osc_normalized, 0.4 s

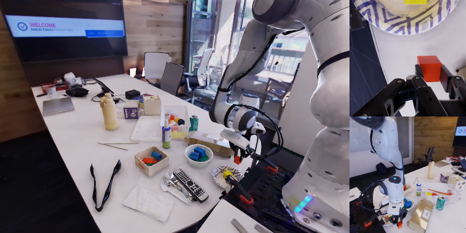R 310 -182 69, -2 -5 -100, 99 -10 -2, 29. Camera 33 536 657, 65 -61 -46, -67 -74 2

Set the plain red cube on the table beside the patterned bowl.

[0.002, -0.022, -0.047, -0.006, -0.001, -0.001, 1.00]
